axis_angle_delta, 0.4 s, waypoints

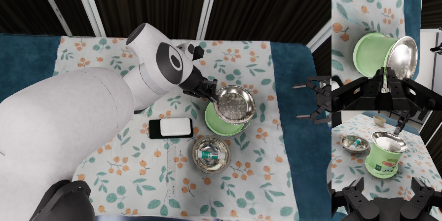R 568 -424 152, 2 89 -46, 95 13 30, 85. L 574 -153 148, -16 -69 -70, -15 -69 71, 6. Camera 257 -8 834, 36 0 -93, 4 -100 1

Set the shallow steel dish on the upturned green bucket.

right position: -0.1 0.0 0.0; rotation: 0.78 -0.11 0.61 0.4; gripper: 8.5
left position: -0.1 0.1 0.0; rotation: 0.90 0.26 -0.36 0.5; gripper: 2.4
